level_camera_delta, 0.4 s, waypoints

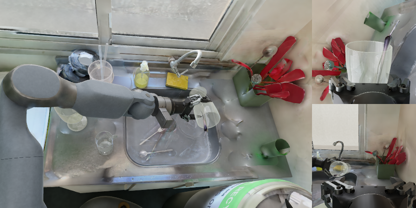R 537 590 19, -12 27 96, 99 -1 12, 103. L 347 757 357, 95 28 15, -19 89 -42, 85. Camera 863, 16 89 43, 98 -18 0

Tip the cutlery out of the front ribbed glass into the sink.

L476519507516504503479
